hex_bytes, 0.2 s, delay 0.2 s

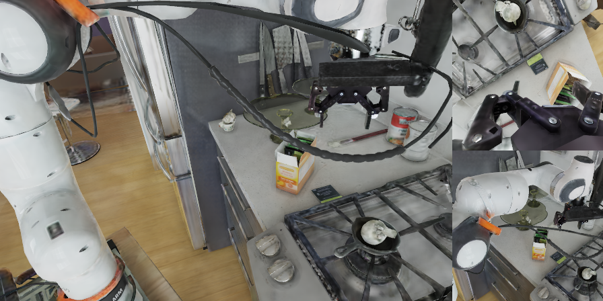R 228 317 530, 4 100 8, -95 2 30, 85. Camera 576, -6 55 83, 99 10 0

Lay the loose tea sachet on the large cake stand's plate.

7C28178EB7D382275E000
